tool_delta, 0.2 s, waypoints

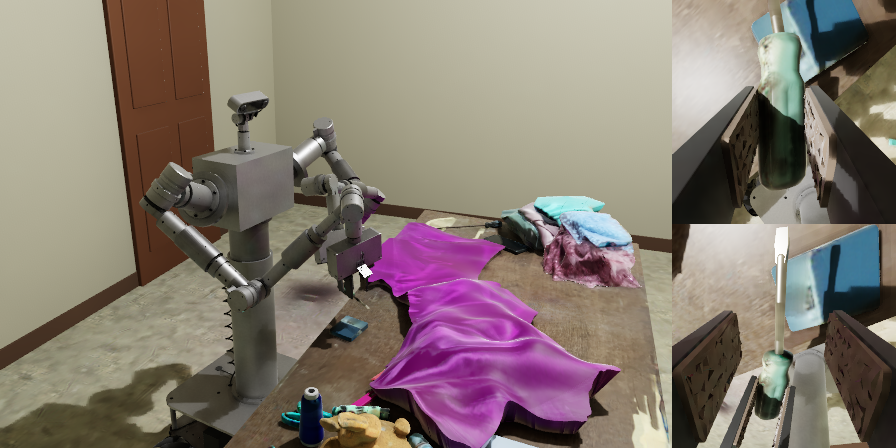R 57 723 1457, 6 98 20, -80 17 -57, 41. L 28 745 1525, 14 94 -30, -91 0 -42, 21. Base. Camera 846, 0 34 94, 100 0 0

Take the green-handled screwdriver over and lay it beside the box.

R499500510500500499499 L500500500500500500489 B500500500
